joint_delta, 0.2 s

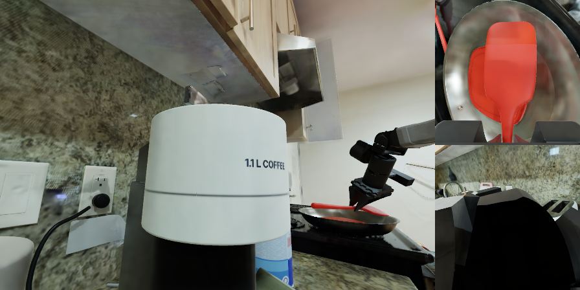R joints -40 133 129 -51 8 83, 462 -360 155, 35 -47 -81, -71 43 -56, 15. Camera 398 438 243, 65 -73 19, -75 -66 2

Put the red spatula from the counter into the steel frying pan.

R499512548507457488485
